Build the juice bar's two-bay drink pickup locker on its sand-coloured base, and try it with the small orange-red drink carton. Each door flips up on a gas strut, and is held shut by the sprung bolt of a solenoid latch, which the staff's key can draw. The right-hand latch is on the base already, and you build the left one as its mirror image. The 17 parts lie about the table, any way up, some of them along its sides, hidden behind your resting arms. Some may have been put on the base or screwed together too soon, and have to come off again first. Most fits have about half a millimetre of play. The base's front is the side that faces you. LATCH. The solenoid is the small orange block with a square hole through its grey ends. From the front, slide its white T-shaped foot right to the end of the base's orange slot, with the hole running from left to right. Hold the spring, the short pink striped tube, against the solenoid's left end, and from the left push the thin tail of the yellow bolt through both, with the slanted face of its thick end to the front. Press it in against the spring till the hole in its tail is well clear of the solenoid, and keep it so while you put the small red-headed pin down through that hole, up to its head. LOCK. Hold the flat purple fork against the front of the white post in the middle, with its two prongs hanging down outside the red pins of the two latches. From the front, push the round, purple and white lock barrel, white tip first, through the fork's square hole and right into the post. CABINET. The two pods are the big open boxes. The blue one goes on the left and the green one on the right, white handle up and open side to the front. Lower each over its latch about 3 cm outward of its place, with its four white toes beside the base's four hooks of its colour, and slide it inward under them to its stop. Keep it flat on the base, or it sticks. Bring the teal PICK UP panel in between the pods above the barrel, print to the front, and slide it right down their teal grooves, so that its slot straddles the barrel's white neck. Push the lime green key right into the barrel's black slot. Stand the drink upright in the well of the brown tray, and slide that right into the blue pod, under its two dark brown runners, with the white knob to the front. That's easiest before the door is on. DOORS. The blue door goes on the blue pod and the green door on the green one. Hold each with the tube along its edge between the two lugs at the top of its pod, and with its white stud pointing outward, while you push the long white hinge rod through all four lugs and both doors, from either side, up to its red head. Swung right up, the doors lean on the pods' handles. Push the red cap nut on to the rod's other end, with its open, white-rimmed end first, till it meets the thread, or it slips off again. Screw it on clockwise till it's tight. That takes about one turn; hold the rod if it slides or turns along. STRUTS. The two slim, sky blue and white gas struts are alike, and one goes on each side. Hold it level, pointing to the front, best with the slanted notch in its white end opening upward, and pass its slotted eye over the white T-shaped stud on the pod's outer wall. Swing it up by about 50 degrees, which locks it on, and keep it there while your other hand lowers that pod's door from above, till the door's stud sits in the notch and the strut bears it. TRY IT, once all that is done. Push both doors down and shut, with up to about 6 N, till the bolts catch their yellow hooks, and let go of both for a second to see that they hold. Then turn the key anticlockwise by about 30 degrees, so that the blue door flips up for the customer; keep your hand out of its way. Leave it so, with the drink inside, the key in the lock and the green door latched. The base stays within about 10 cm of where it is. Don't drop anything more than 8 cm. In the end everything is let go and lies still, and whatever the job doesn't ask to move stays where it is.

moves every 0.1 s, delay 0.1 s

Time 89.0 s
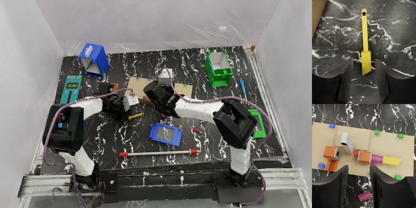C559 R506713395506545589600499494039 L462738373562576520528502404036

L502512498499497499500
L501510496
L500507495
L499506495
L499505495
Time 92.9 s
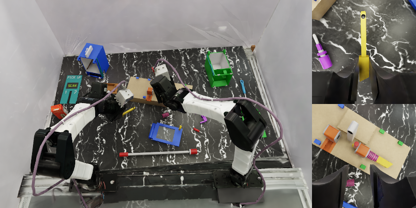C559 R507711392486560579593480532039 L456723368549579538560502420016

R496480488492471491500 L496441522508471491490
R496481487492471492500 L496440521509471491490
R496484487492471491500 L500451519508479492490
R497487486492472491500 L505462517508487493490
R496489486492472492500 L509472517507494493490
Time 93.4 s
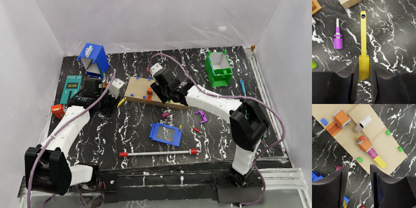C559 R507708389474571565576474559039 L450711370535577553582503443016

R497495486491472491500 L511476516508497493490
R498501486490472491500 L512475517509499493490
R498506487490472490500 L513474518510500493490
R497514486489472489500 L512475518510501494490
R498519485488471489500 L510479516509501495490
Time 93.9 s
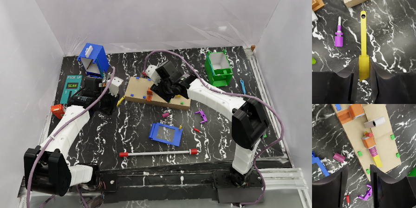C559 R507706387467580550553472580039 L451709371533577555585501447016

R498521485488471489500 L508486511506501496490
R499521485488472490500 L505493505503502497490
R499522486489472491500 L503497501
R498523485489472491500
R499525485489472491500
